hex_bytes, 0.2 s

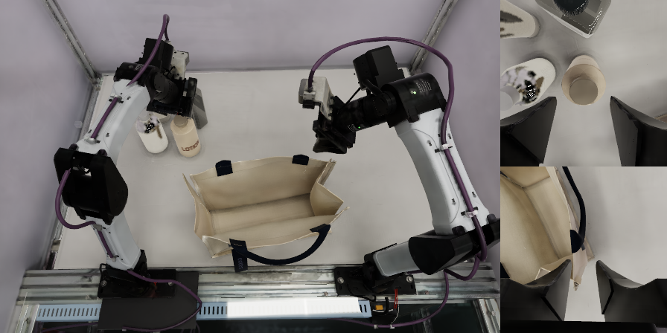R 129 635 422, -70 70 17, 20 -3 98, 34. L -220 758 609, 11 86 51, 98 0 -22, 65. Camera 946, -2 87 49, 100 3 0

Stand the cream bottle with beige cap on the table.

7EB7F37A876C84689C9A07FF8046FC8028A0800424
